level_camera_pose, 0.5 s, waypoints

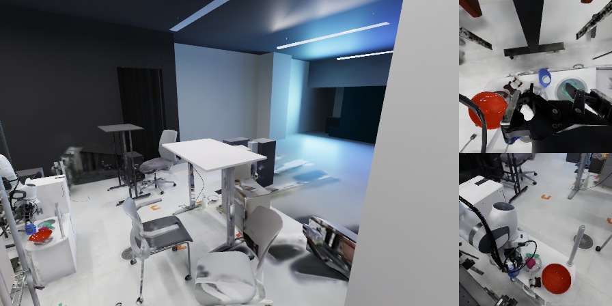R -1891 1121 1770, -19 98 -10, -50 -1 87, 81. Camera 1274, 0 26 97, 100 0 0
R027780692481598490450499587081

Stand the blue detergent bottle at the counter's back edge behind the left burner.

R025800691484598492452500588075
